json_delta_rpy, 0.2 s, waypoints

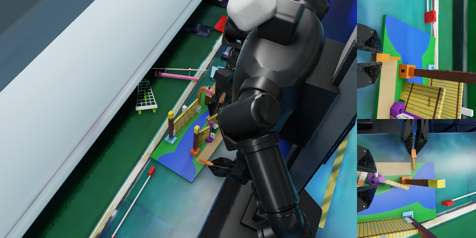R 161 -11 161, 10 50 -86, 98 -18 1, 20. L 101 127 42, 85 -4 -52, -5 -100 -1, 14. Camera -68 731 1265, 26 -50 -83, -89 -46 0

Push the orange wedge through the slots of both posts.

{"right": {"position": {"x": -0.1, "y": 0.0, "z": -0.1}, "grip": 0.21}, "left": {"position": {"x": -1.1, "y": -10.6, "z": -1.1}, "rotation": {"roll": -0.1, "pitch": -0.6, "yaw": -1.5}, "grip": 0.00}}
